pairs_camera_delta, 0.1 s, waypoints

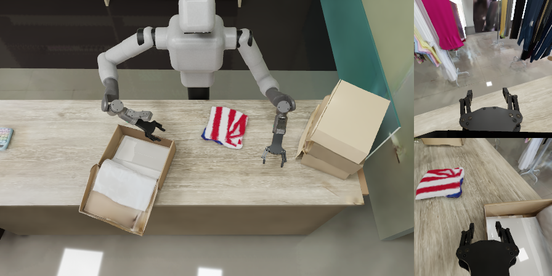R -231 -16 1638, 78 49 39, -31 84 -44, 51. L 294 112 1466, -22 96 -19, -97 -19 13, 72. Camera 1573, 0 -46 -89

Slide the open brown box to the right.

R: position x=+0 y=+5 z=+9 rotation rx=-0.2 ry=+0.3 rz=-0.1 grip=-1
